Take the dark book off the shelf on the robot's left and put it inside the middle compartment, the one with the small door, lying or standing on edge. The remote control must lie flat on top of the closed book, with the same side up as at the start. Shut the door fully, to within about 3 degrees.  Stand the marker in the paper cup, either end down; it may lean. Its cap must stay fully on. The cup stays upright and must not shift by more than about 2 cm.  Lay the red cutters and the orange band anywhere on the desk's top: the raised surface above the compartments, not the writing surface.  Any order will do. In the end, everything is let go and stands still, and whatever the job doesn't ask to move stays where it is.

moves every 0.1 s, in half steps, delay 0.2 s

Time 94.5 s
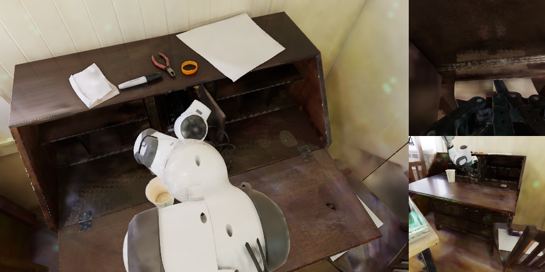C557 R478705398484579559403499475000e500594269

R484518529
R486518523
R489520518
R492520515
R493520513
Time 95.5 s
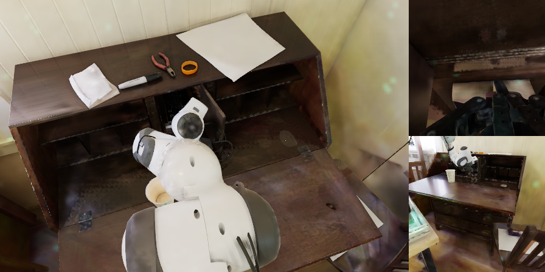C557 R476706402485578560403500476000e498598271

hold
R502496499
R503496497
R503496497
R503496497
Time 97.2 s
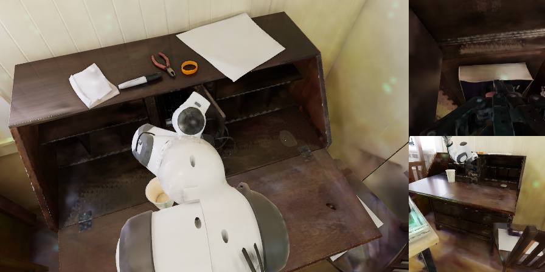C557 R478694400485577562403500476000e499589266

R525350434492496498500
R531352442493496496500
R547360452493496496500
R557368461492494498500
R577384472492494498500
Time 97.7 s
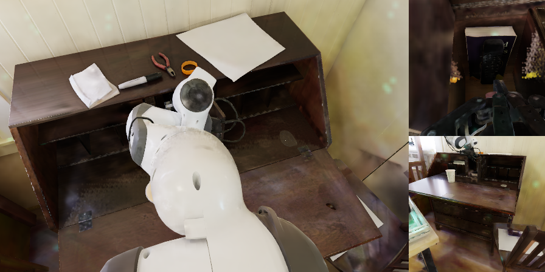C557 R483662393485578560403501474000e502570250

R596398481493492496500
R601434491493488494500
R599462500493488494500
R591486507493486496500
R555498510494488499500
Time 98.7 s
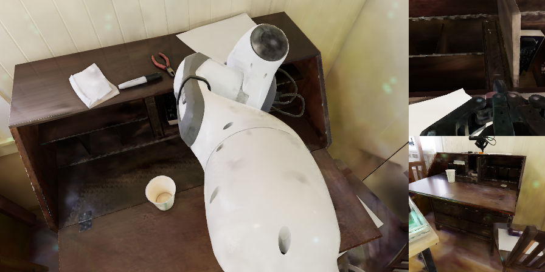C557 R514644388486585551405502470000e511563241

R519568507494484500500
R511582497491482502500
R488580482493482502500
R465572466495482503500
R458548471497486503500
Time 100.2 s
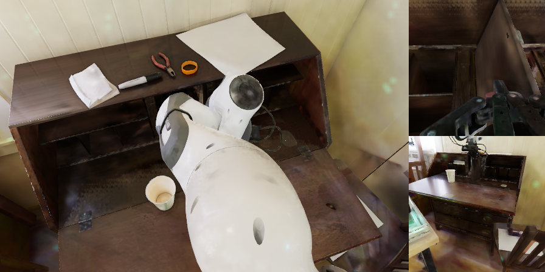C557 R497663374481584550406500466000e508561238

R405498517519516505500
R410498531517516504500
R422502546518514502500
R430506556516514502500
R442508566516512502500
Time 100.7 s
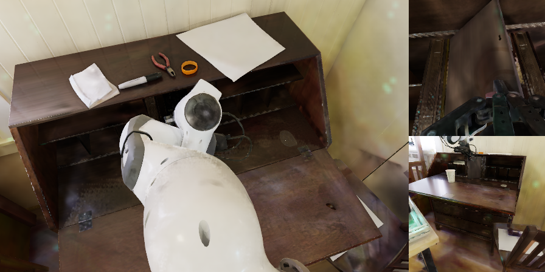C557 R480662376483579559403499475000e502562238

R449506572516510500500
R464506561513508499500
R469506558513506499500
R472504555513506499500
R477502550511504499500
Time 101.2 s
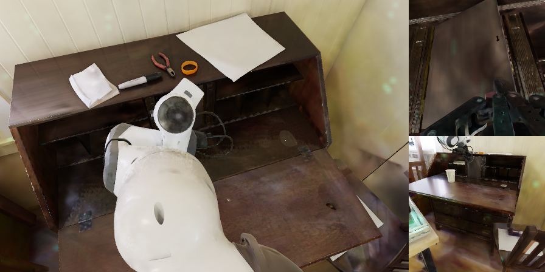C557 R472663383486575565402498480000e496566243

R477502548509504498500
R480502545509502498500
R481502541509502498500
R483504535507502498500
R483504535507502498500
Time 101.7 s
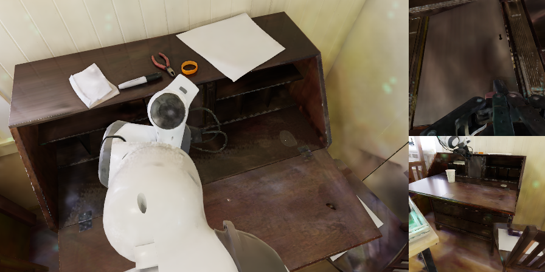C557 R469663388487573567402499483000e492569246

R481504534507500498500
R479504534507500498500
R482506530
R485506525
R487506519
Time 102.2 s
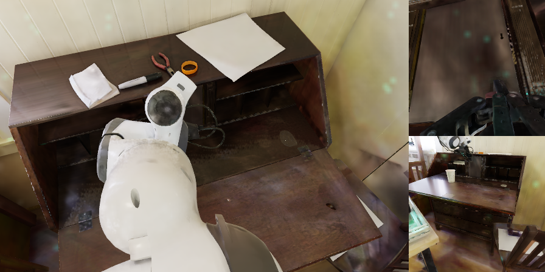C557 R468662392488572568401499484000e491571248

R488504515
R488504515
R488504515
R488504515
R488504515
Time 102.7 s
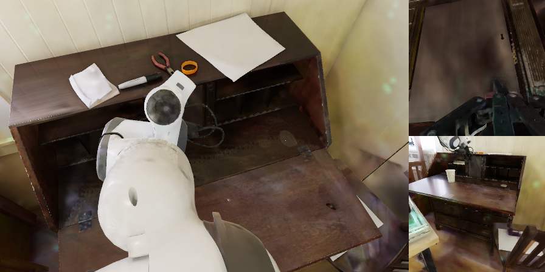C557 R468663392488572568401499484000e490571249

R488504515
R488504515
R488504515
R488504515
R488502515
R488502515
R494496499
R499490479
R507476454501502502500
R514462429499502504500
R517458416495502503500
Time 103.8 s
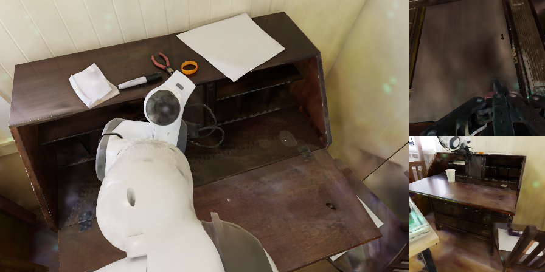C557 R468663392489572569401500484000e490570247

R505420415485508511500
R488392417473514516500
R459374444466524518515
R435366473465534518515
R421378501470540511533
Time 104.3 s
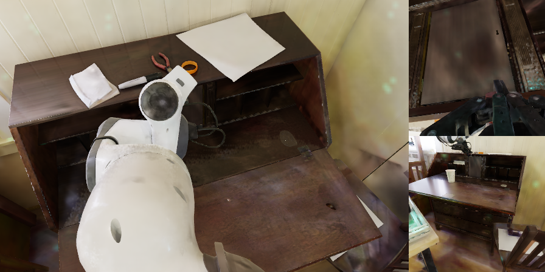C557 R468649384490576564401494491003e490565239

R416392522474544504524
R415416532480546497539
R416432538485548492534
R420452539488548489526
R420464539491550485518
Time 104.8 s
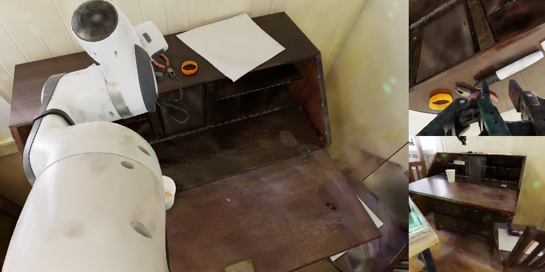C557 R454626384500585552403489519038e484565236

R428490539494548484509
R434512539496544484500
R451536537495534486500
R468546537497524489500
R486542531498514493500
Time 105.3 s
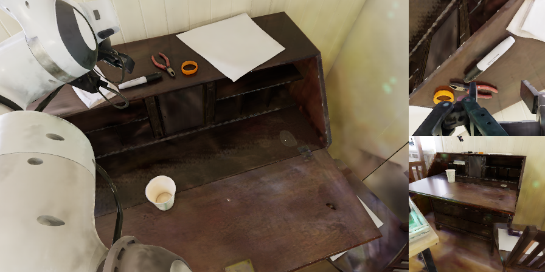C557 R441622388521587545412496547056e472578246

R496538526497508497500
R498532516496504501500
R498528508493502502500
R495524503493500504500
R494526500493500504500
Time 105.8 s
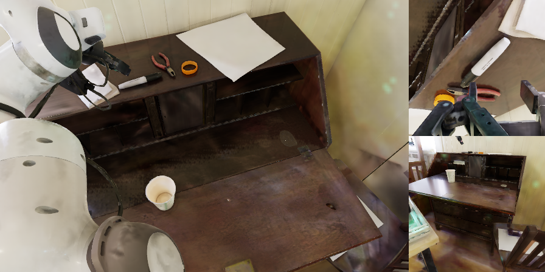C557 R440628393528585545416500554056e467588253

R494530499492498506500
R494532499492498506500
R494532499492498506500
R494526499494498507500
R492522498494498507500
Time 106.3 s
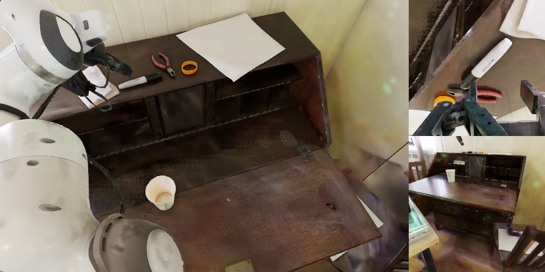C557 R441630393530585544416501554056e467590254

R492518498494496507500
R492518498494496507500
R492518498494496507500
R492516498494496507500
R494512499495496505500
R496508499497496503500
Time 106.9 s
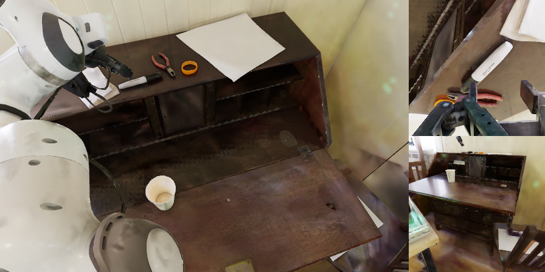C557 R440632393529586543417500555056e467591254

R496502499
hold
hold
hold
hold
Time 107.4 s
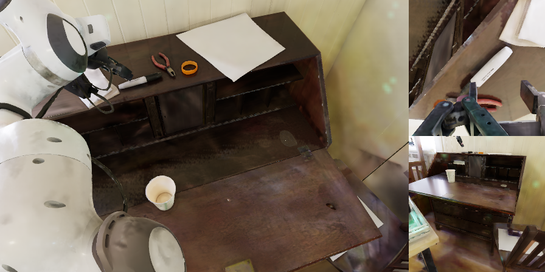C557 R440634393527587542416500554056e467591255

hold
hold
hold
hold
hold
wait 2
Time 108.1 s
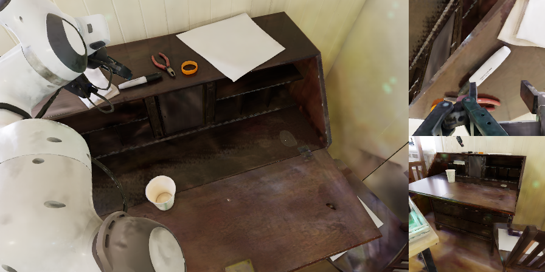C557 R440633394527586543416500554056e467591255

R503502497
R503504497
R500502498
hold
hold
hold
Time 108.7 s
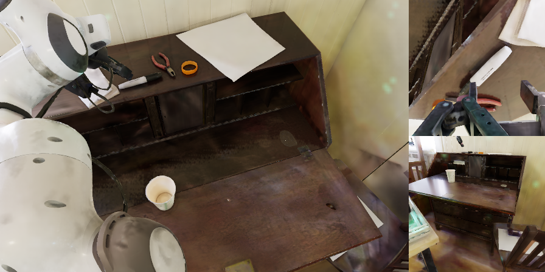C557 R440633393527587542416500554056e468591255

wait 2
R502516507
R505532514
R506544518500498500500
R507550520
R507542520
R506538518
R504532517
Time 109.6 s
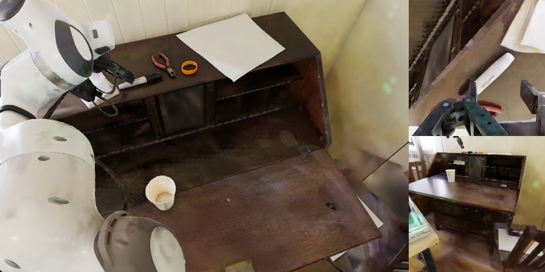C557 R440638394526587542415500553056e468591255

R504528516
R502524515
R504522516
R504524516
R504526517
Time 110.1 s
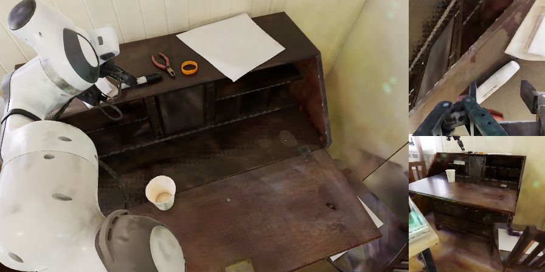C557 R441643395526587542415500553056e467592255

R504524517
R502518515
R502512515
R501508513
R501506513
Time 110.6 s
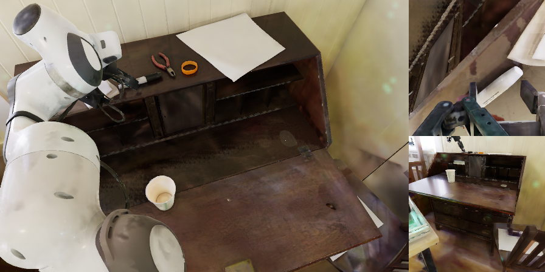C557 R441645396526587542415500553056e467592255

R501506513
R501506513
R499504510
R498502510
R496498507
R497496503
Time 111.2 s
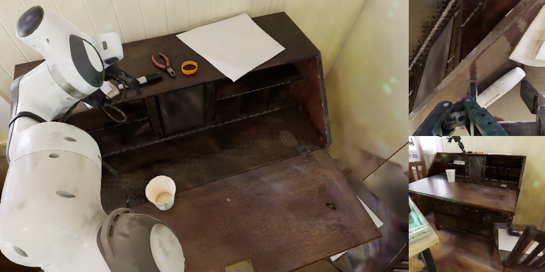C557 R442647397526587542415500553056e467593256

hold
hold
hold
R503500497
R503502497
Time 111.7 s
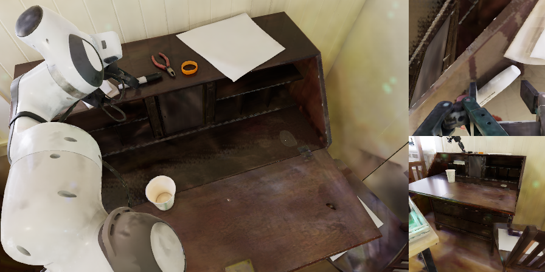C557 R441646398526587543415499552056e467594257

R503502497
R503500497
R503500497
R503500497
R503500497498502500460
R503500497498502500460
R500498498500500500460
R500498500500500500460
R500500500500500500466
R500500500500500500475
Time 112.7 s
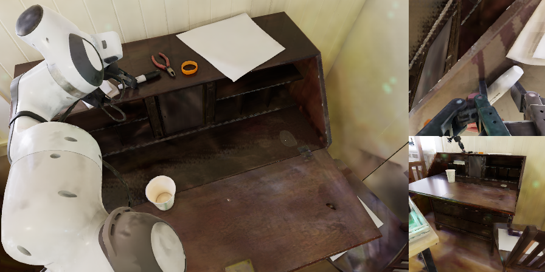C557 R442646397526587542415500553025e467594257

R500500500500500500481
R500500500500500500481
R500500500500500500481
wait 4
R498480500
R497462497
R500432484497500503490
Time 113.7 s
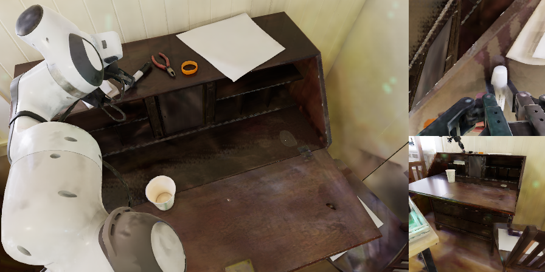C557 R442646397526587542415500553019e467594257

R504410470492498506490
R515408440480496514490
R524410413467494523490
R530436396458490527490
R530460390455488532490
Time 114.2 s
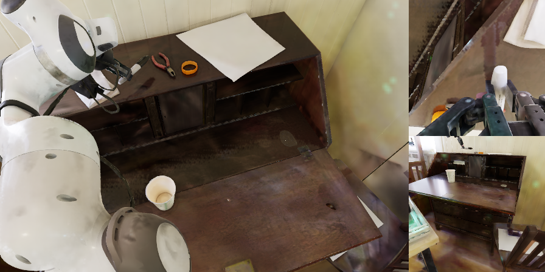C557 R443634391524590536416500555019e470591256

R519482416465488524490
R518502414465488524490
R515516407463488526490
R510518420470488521490
R516516413467488525490
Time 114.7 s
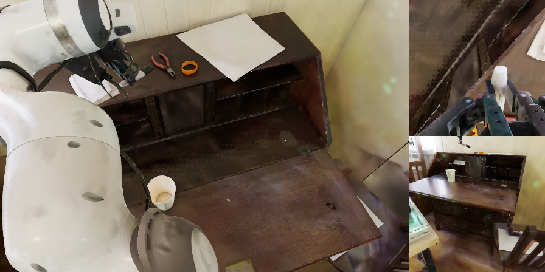C557 R448628377509599515416500554019e477582254

R518514404464490526490
R515510417469490523490
R518512412469490525490
R520514404464490528490
R515514417471490524490
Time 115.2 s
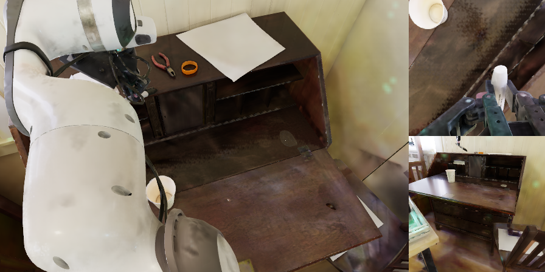C557 R452631366498600497415500552019e482579253

R518514412469490525490
R520516404466490527490
R513512415471492524490
R518516412471492526490
R520518406468492529490
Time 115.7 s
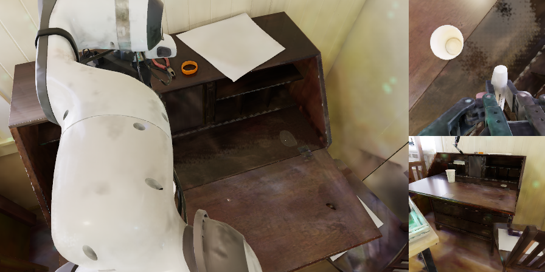C557 R456635352485596475413499550019e487576252

R515514417473494524490
R518520414471494526490
R519524408468494527490
R513520417473494524490
R516530420471494524490
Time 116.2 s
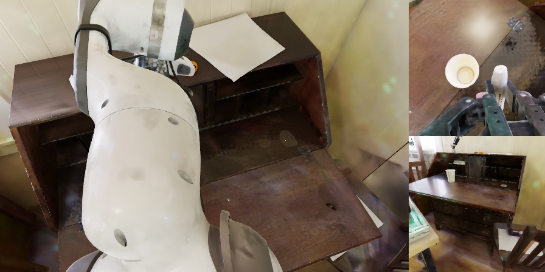C557 R460639339473586457412497548019e491574252

R515540417471496524490
R514542421473496524490
R511558431476496521490
R511570439479496519490
R507568450484496514490
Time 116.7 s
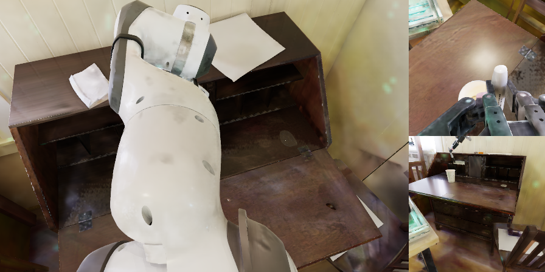C557 R464646329466575443412495547019e494574253

R501580463489498512490
R498588477494498507490
R495568486
R496570493
R495570497505500503490
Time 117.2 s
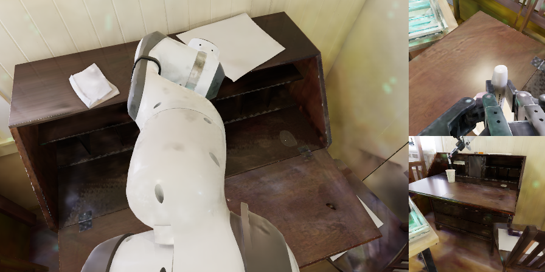C557 R466660322462566435412495547019e495577256

R496572499505500503490
R497574497505500503490
R497556497505500503490
R497552497505502503490
R497546497505502503490
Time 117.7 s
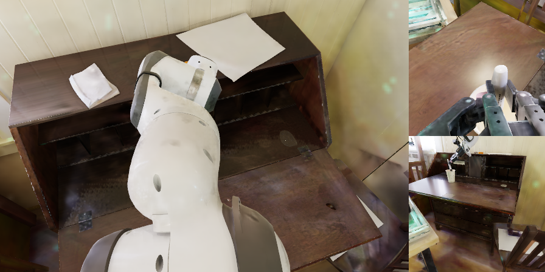C557 R466671321462566435411495546019e493579258

R497538497505500503490
R497538497
R496536499
R496534499
R499530498
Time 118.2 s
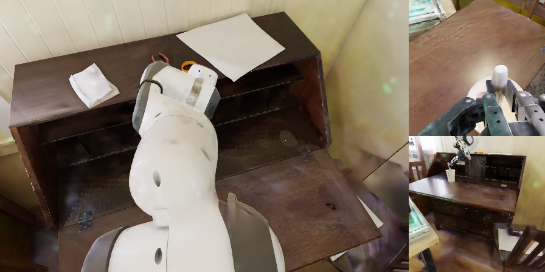C557 R465676321462566435411495546019e493581259

R499528498
R499528498505502503490
R497530497505502503490
R497528497
R497522497
